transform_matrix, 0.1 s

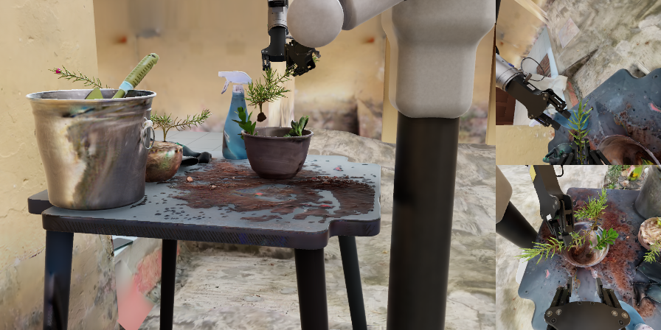R 329 -250 248, -5 66 -75, 100 0 -7, 39. L 288 -169 256, 27 -76 -59, -64 32 -70, 13. Camera 244 1334 323, 10 -97 -20, -99 -10 0
right matrix: 0.044 0.998 -0.050 0.329 0.747 0.001 0.665 -0.250 0.663 -0.066 -0.745 0.248; gripper: 0.039
left matrix: -0.720 -0.638 0.274 0.288 -0.571 0.319 -0.756 -0.169 0.395 -0.701 -0.594 0.256; gripper: 0.013

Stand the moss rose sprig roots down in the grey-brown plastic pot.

right matrix: 0.044 0.998 -0.049 0.329 0.747 0.000 0.665 -0.250 0.664 -0.066 -0.745 0.248; gripper: 0.040
left matrix: -0.702 -0.651 0.289 0.287 -0.582 0.290 -0.760 -0.178 0.411 -0.702 -0.582 0.258; gripper: 0.011
